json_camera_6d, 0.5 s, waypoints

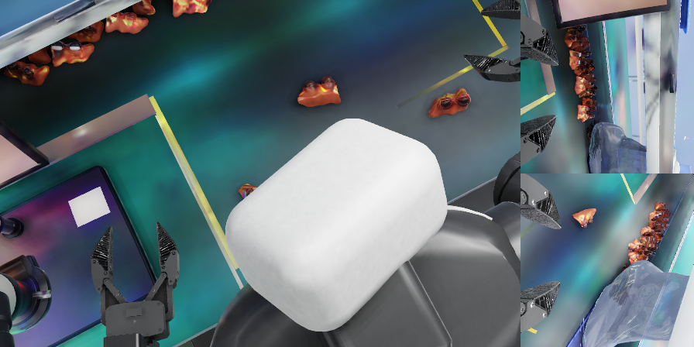R 329 -212 992, -71 -24 66, 39 -92 9, 70. L -185 81 956, -11 -92 37, 99 -10 4, 65. Camera 1165, 0 -16 -99
{"right": {"position": [0.329, -0.212, 0.992], "rotation": [-0.588, -0.319, -0.743, 0.388, -0.918, 0.087], "gripper": 0.070}, "left": {"position": [-0.185, 0.081, 0.956], "rotation": [-0.002, -0.372, -0.928, 0.994, -0.102, 0.039], "gripper": 0.065}}

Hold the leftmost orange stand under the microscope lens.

{"right": {"position": [0.226, -0.147, 1.026], "rotation": [-0.665, 0.184, -0.724, -0.354, -0.931, 0.089], "gripper": 0.068}, "left": {"position": [-0.131, 0.112, 0.998], "rotation": [0.027, -0.379, -0.925, 0.991, 0.133, -0.026], "gripper": 0.065}}
